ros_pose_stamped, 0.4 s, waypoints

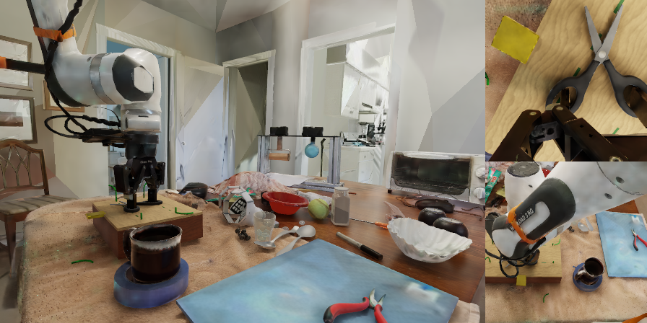R 390 187 74, -1 -2 -100, 89 46 -2, 61. Camera 166 -401 233, 68 73 -9, 74 -68 3
pose: {position: {x: 0.3902, y: 0.1869, z: 0.0735}, orientation: {x: -0.519, y: -0.854, z: 0.012, w: 0.001}}
gripper: {position: 0.0606}

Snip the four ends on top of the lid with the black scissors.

pose: {position: {x: 0.3871, y: 0.2106, z: 0.0841}, orientation: {x: -0.609, y: -0.793, z: 0.015, w: -0.009}}
gripper: {position: 0.0608}
